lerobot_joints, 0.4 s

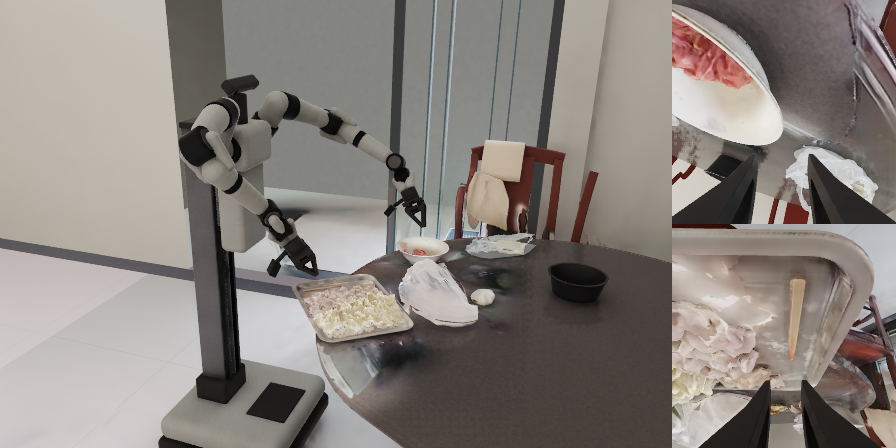R joints -70 68 -110 -122 -113 -10 -18, 290 -138 69, 44 33 -84, -61 79 -1, 19. L joints -52 56 -61 -73 -81 -33 2, 528 306 97, 50 -29 -81, -3 94 -35, 32. Camera 906 -1659 820, -32 88 -34, 94 34 0
{"right_j1.pos": -70.4, "right_j2.pos": 68.3, "right_j3.pos": -110.3, "right_j4.pos": -122.0, "right_j5.pos": -112.8, "right_j6.pos": -9.6, "right_j7.pos": -18.1, "right_grip.pos": 21, "left_j1.pos": -51.9, "left_j2.pos": 55.9, "left_j3.pos": -60.8, "left_j4.pos": -73.3, "left_j5.pos": -81.2, "left_j6.pos": -32.7, "left_j7.pos": 2.0, "left_grip.pos": 36}

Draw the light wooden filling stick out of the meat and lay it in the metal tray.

{"right_j1.pos": -70.4, "right_j2.pos": 68.5, "right_j3.pos": -110.2, "right_j4.pos": -122.1, "right_j5.pos": -111.9, "right_j6.pos": -10.7, "right_j7.pos": -17.0, "right_grip.pos": 22, "left_j1.pos": -51.9, "left_j2.pos": 55.9, "left_j3.pos": -60.8, "left_j4.pos": -73.3, "left_j5.pos": -81.2, "left_j6.pos": -32.7, "left_j7.pos": 2.0, "left_grip.pos": 36}
